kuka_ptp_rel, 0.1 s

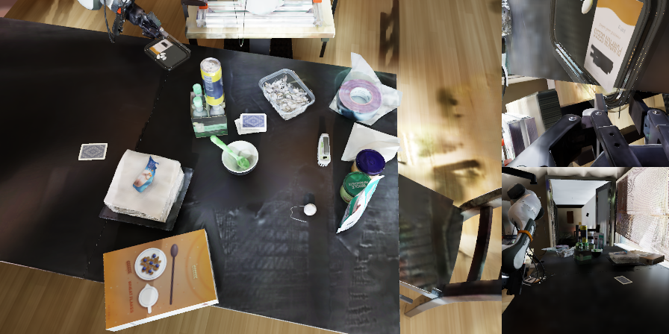R joints -52 78 -48 -86 59 71 81, 85 -404 4, 35 79 -50, -20 -45 -87, 29. Camera 1186 -33 950, -46 0 -89, -1 100 0

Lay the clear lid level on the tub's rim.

GRIP(25.4)
